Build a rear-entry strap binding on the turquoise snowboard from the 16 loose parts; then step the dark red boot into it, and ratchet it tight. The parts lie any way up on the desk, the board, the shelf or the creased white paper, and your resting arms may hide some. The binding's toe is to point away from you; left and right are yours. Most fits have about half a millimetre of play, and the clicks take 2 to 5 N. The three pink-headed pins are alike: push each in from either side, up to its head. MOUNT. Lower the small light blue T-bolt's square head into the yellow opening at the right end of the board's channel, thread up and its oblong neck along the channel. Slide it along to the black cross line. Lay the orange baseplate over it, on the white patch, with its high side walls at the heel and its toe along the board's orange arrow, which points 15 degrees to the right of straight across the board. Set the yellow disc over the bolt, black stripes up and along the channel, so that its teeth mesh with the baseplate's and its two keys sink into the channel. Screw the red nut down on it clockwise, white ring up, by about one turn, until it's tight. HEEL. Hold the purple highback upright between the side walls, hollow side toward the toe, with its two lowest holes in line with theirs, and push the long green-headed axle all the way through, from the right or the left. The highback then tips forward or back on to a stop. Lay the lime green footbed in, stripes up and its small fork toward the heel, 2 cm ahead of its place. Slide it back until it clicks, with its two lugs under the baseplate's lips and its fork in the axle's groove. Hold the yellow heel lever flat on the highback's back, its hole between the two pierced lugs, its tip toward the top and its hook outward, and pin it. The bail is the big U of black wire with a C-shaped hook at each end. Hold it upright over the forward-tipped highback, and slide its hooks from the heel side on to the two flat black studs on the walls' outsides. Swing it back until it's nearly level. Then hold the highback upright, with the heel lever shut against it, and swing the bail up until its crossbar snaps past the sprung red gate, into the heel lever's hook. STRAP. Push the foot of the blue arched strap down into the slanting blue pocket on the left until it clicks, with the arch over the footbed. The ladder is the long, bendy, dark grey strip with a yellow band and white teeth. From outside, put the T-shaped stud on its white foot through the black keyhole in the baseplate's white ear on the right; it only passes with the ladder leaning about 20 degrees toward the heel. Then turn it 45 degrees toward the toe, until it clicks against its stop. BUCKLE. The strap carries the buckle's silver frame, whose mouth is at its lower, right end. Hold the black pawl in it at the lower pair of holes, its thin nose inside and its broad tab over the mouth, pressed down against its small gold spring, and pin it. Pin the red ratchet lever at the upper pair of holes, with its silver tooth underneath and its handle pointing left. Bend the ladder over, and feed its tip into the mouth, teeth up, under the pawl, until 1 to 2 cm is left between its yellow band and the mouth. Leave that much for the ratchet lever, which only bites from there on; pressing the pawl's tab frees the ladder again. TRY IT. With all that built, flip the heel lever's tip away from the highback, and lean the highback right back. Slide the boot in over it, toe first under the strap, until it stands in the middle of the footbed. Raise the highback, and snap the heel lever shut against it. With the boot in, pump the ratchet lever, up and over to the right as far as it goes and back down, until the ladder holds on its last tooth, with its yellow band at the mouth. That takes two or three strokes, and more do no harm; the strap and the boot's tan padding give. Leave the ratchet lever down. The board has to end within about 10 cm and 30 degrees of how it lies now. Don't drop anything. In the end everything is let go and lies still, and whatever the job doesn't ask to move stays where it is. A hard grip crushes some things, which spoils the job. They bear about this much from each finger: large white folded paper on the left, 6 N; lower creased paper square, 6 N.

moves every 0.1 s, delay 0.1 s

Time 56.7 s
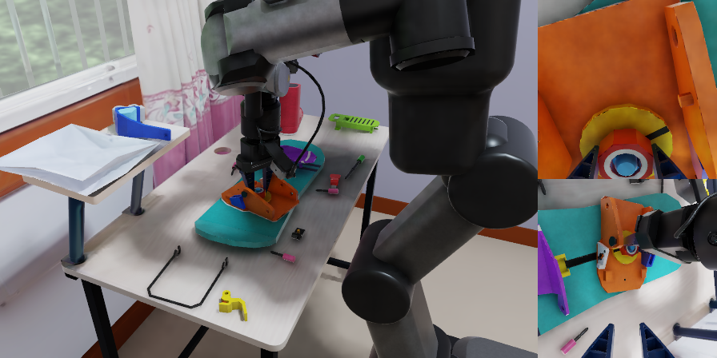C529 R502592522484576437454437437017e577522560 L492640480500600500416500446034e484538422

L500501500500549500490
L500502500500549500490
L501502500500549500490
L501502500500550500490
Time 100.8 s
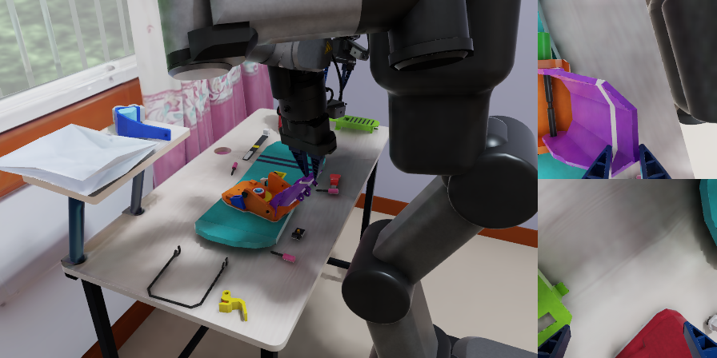C529 R552612589487597479424477439077e603519559 L517612452517596522577501436018e475521387

R539529534517469493500 L441480478523498493500e535475410
R528522524511478495500 L432481475525496493500e539481427
R521515515507486496500 L437483478523497494500e533491448
R510507507504493498500 L439483482522496496500e528497461
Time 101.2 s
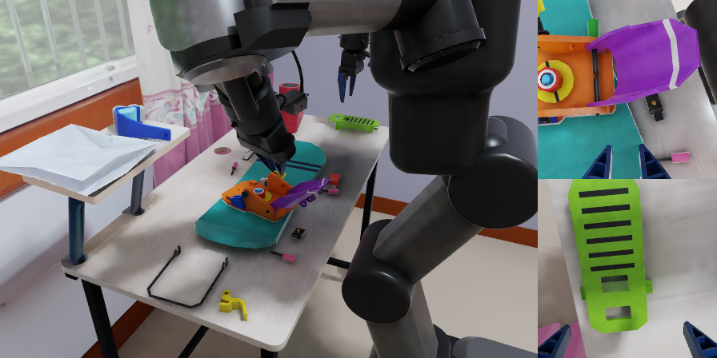C529 R565622602499600498454498411077e604520559 L500605445528585544576509435018e483513358

R504503500 L434481480524495496500e524506469
L445483484519495497500e518507478
L440481481522496496500e513517485
L451485483518497496500
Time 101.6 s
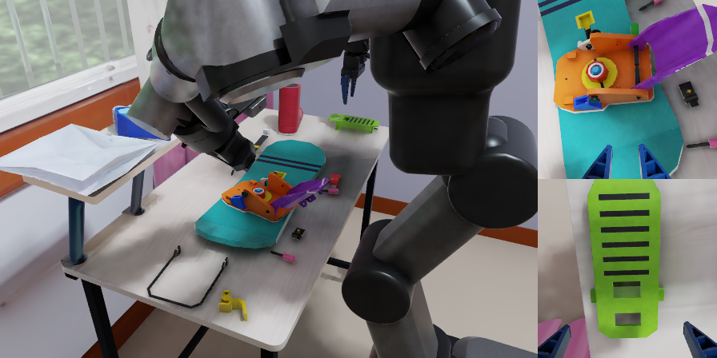C529 R567623603500600500457500410077e605521559 L485600441532572561577518439018e489514349

L465491488513497497500
L485496496506498498500
L496499499
hold
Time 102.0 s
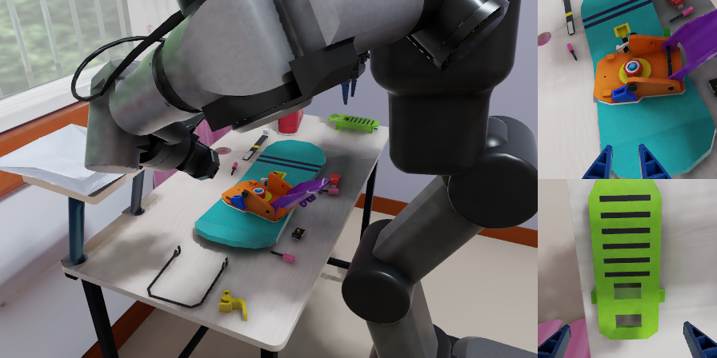C529 R567623603500600501457501410077e605521559 L470596436533558574580526445018e491520348

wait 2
R500509500
R500518500
R500531498
R499538499
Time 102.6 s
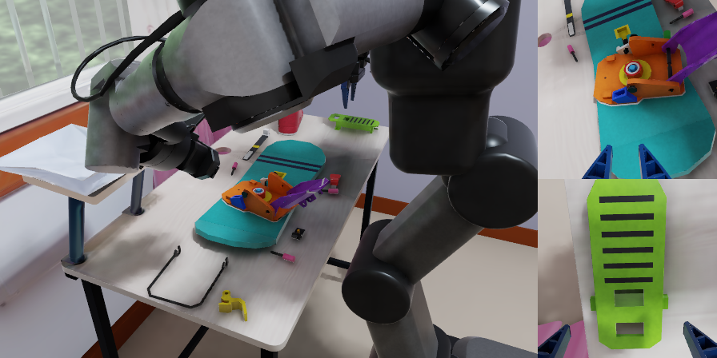C529 R567629603501600501457501410077e603525558 L470596436533558575580525445018e491520348

R499535498
R499529499
R499519500
R499512499
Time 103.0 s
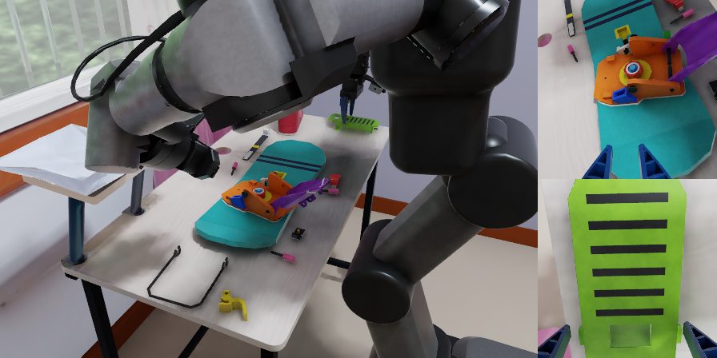C529 R567641603501600501457501410077e599535557 L470596436533558575580525445018e491520348

R499505500500500500460
R500502499499500500460
R500501500500500500460
R499501500500500500460
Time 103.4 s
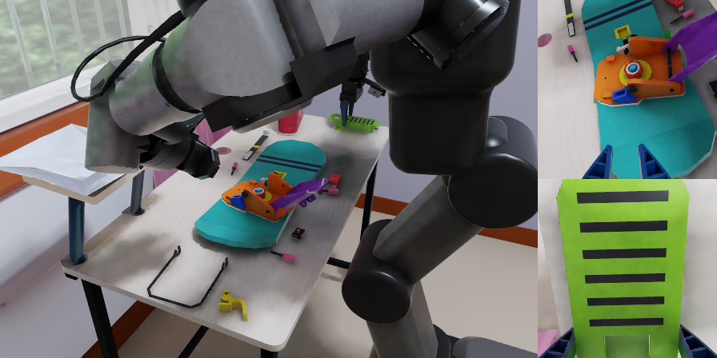C529 R567643603501600500457501410064e597537556 L470596436533558575580525445018e491520348

R500500499500500500460
hold
hold
hold
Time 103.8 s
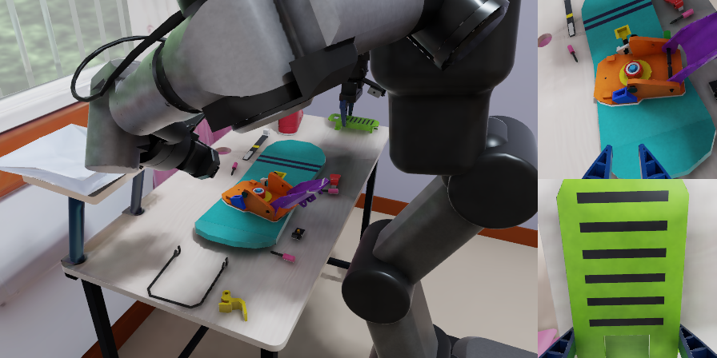C529 R567643603500600500457501410064e597537556 L470596436533558575580525445018e491520348

hold
R500496500
R500491500
R494481493
R489473485
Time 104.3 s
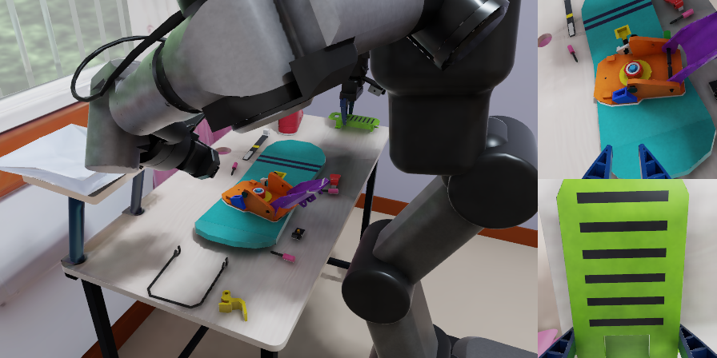C529 R567642602501600500457501410064e598536556 L470596436533558575580525445018e491520348

R478470470500501500490
R470471459
R463478450499500500490
R462483447500501500490
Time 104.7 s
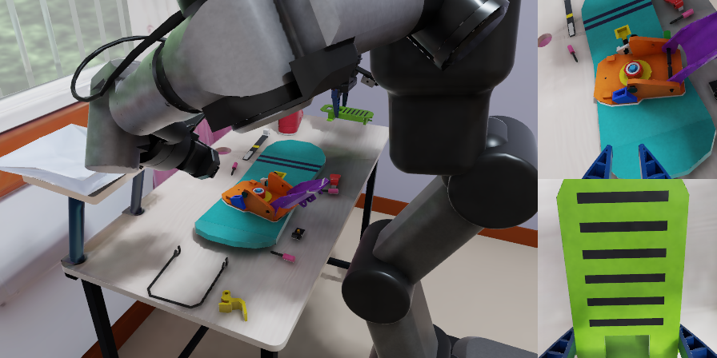C529 R557630589501600500453501412064e603524559 L470596436533558575580525445018e491520348

R458487444500501501490
R457489443
R455491442499500501490e481524498
R454491442499501502490e476528497
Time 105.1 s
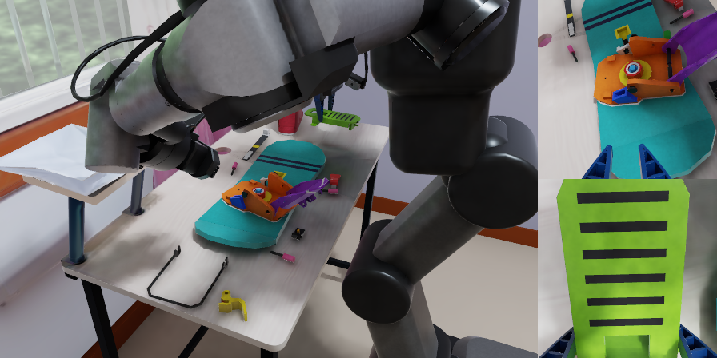C529 R541625566502600501449502414064e598525559 L470596436533558575580525445018e491520348

R453490442499502502490
R454490442500501502490
R454490441500501502490
R455490441499501501490e449514488
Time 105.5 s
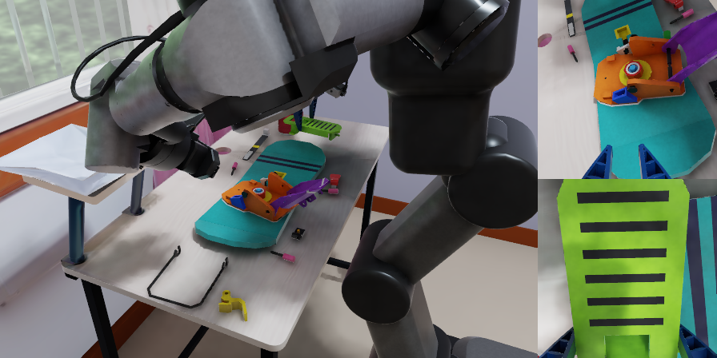C529 R523622544502600500445501417064e585536557 L470596436533558575580525445018e491520348

R454490441500501501490e444508485
R455490444501501501490
R455490443
R456490443500501501490
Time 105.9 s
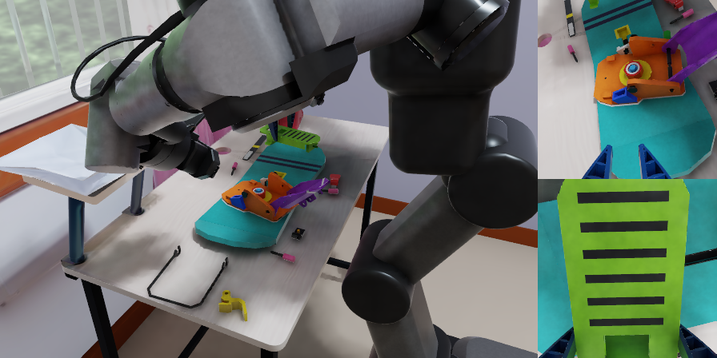C529 R506619520501600500442501419064e563542549 L470596436533558575580525445018e491520348

R457495444500502501490
R457501445500502501490
R464511453
R470518460500501501490e467496461
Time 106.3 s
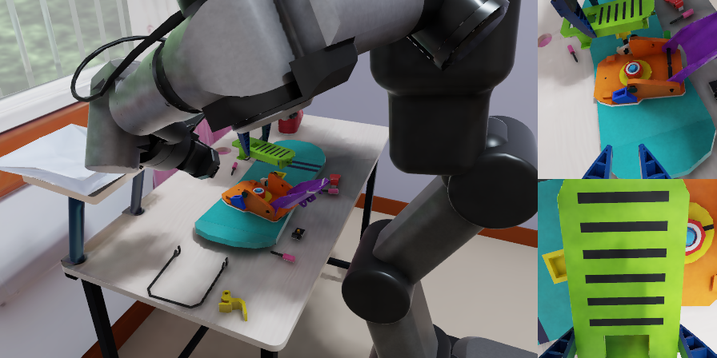C529 R490619500501600499439500421064e544543536 L470596436533558575580525445018e491520348

R482523476e478495474
R490522491
R497518498
R499513498
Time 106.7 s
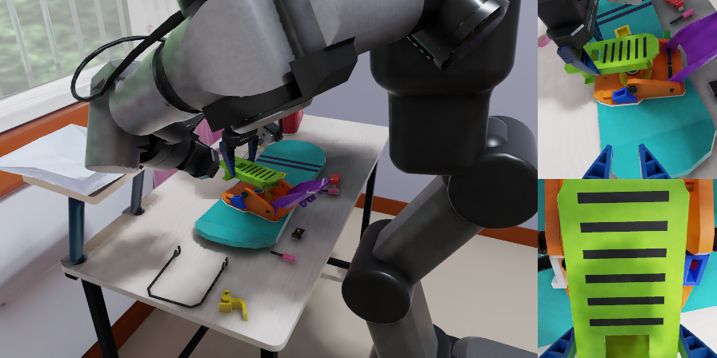C529 R482629489500600499438499422064e535543525 L470596436533558575580525445018e491520348

R500506500e495494498
Re495492500
R497498503
R498499500
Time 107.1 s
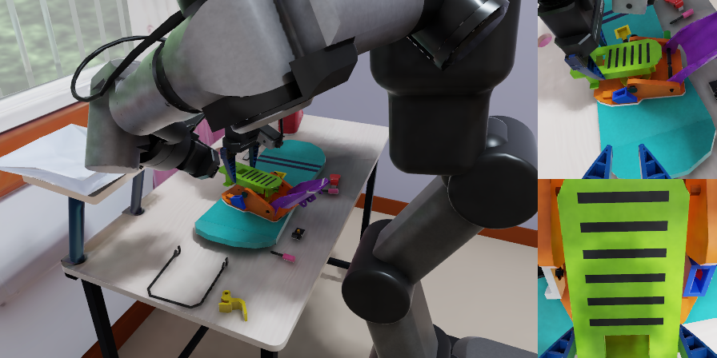C529 R482631489501600499438500421064e534542524 L470596436533558575580525445018e491520348

R498499500
hold
hold
R499501499
R499504499501501500490
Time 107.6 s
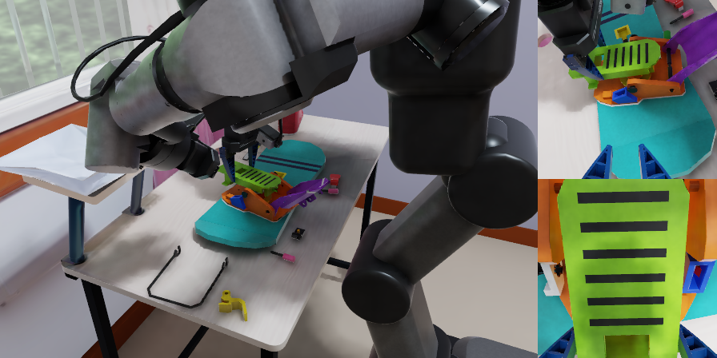C529 R481631489500600499438500421064e534542524 L470596436533558575580525445018e491520348

R499505499
R500505500e495493498
R500505501e495492499
R499504505
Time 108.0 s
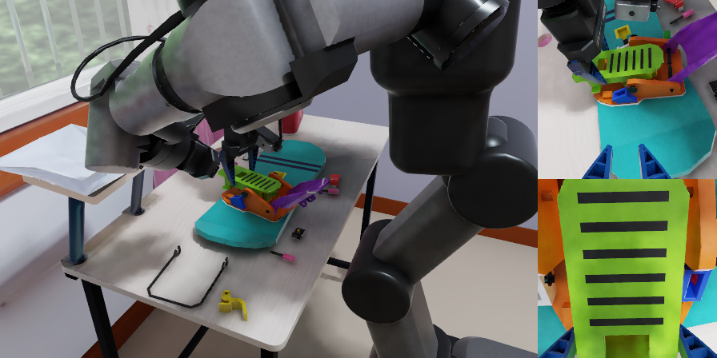C529 R481633488500600499438500422064e533541523 L470596436533558575580525445018e491520348

R499504503
R500504501
R500505500
R501506500
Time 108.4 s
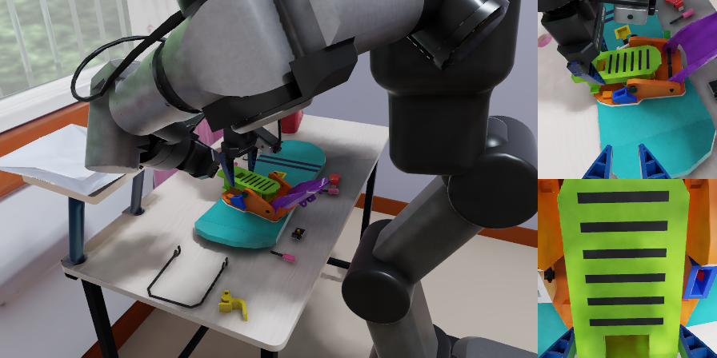C529 R481634488500600500437500422064e533541523 L470596436533558575580525445018e491520348

R501506500e497496498
R501506500e497495498
R499503503
R500503501
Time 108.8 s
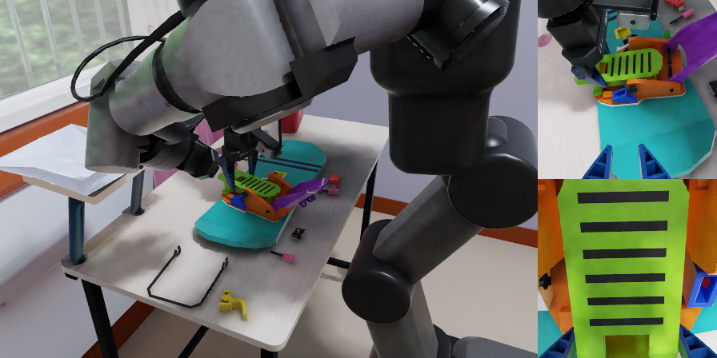C529 R481637488500600500437500422064e532540522 L470596436533558575580525445018e491520348

R500504500
R500505500
R501505501
R501503501
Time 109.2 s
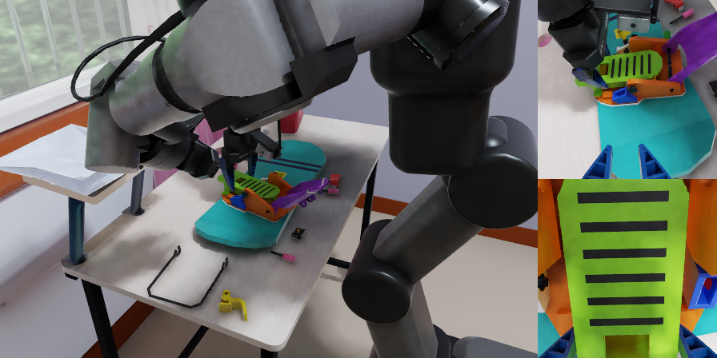C529 R481638488500600500437500422064e532541521 L470596436533558575580525445018e491520348

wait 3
R502501499
R504501498
R505501497
R505501497
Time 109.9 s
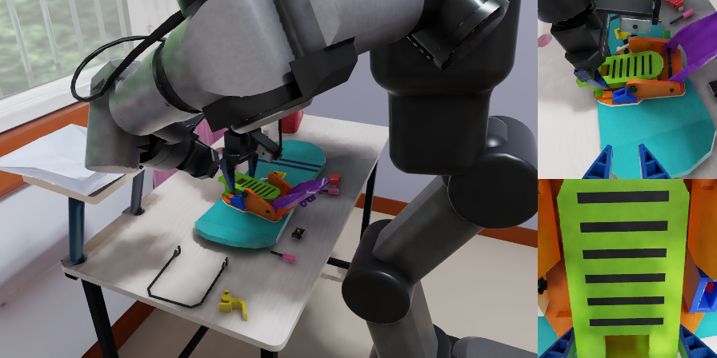C529 R481638488500600500438500422064e532541521 L470596436533558575580525445018e491520348

R505501497
R506501497
R507501496
R507500496
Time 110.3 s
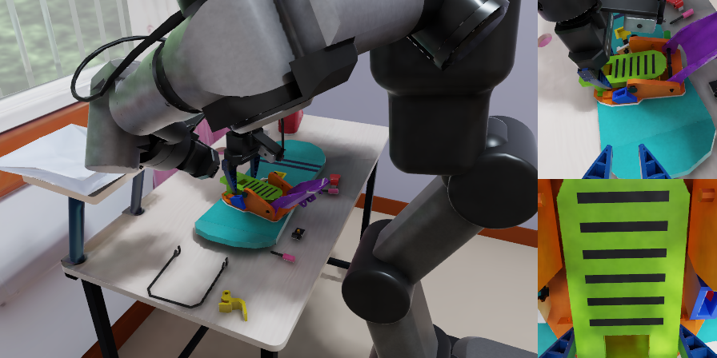C529 R483638487500600501437500422064e532541522 L470596436533558575580525445018e491520348

R506500496
R505501496
R505501497
R506500496e498495501
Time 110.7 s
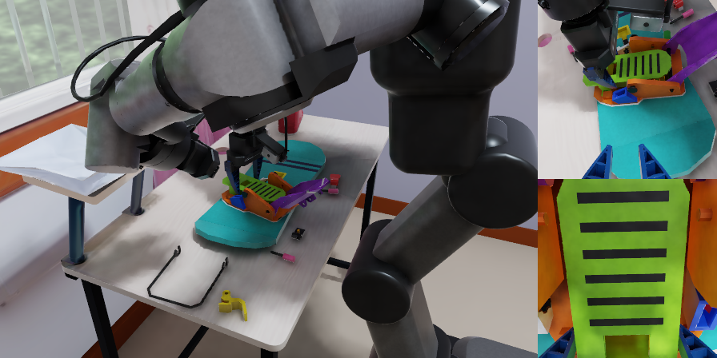C529 R484638486500600501437500422064e533541522 L470596436533558575580525445018e491520348

R506500496e498495501
R505501497
R503501498
R503500499
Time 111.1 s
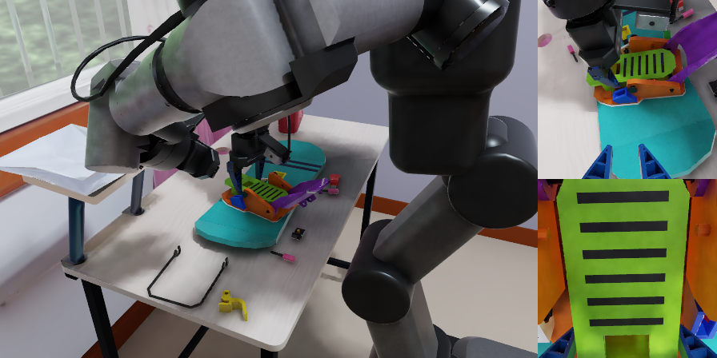C529 R486638485500600501437500422064e532540523 L470596436533558575580525445018e491520348

R503500499
R503501499
R503501499
R502501499
R502500499
R502500499
R502501499500500499514
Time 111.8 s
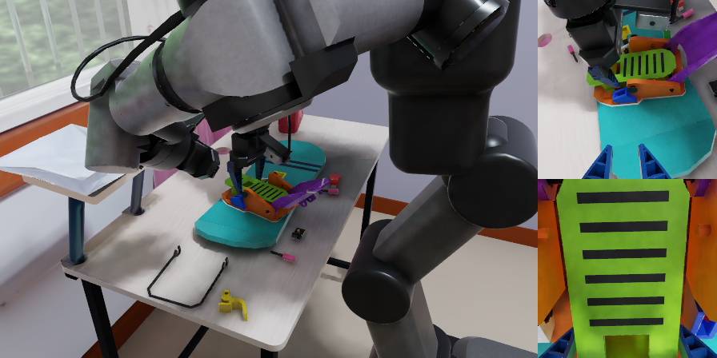C529 R486638485500600500437500422064e532540523 L470596436533558575580525445018e491520348

R502501499500500499506
R502500499
hold
hold
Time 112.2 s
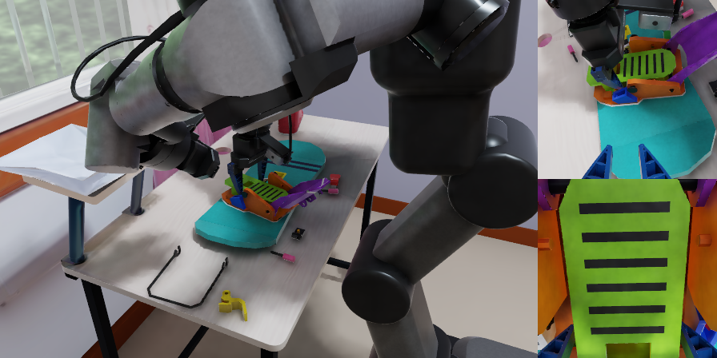C529 R487638484501600500438501422069e532540522 L470596436533558575580525445018e491520348

hold
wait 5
R500494500 L511504504499501499517
R500488500 L522508507498501498517
R500477500499500500500 L544515511495502495509
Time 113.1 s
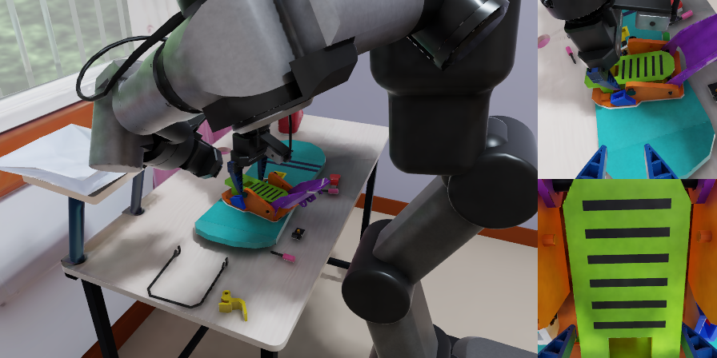C529 R487637485501600501437501422069e533539524 L473597437533558574580525445029e491521348

R501468501498500501500 L559520514493502494500
R506459511492501503500 L568522518494504493500
R514455521486502504500 L568522518494504493500
R521452534481503505500 L568521519494503494500
